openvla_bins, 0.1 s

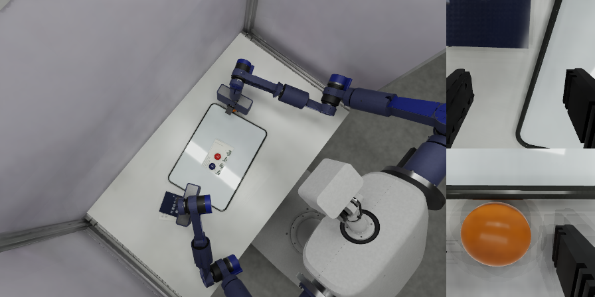R 47 -188 1298, -1 15 99, -87 -49 7, 45. L -125 221 1149, 0 16 99, 27 -95 15, 40. Camera 1277, 0 -15 -99

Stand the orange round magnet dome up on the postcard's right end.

128 128 130 128 128 128 128 128 128 128 128 128 128 122
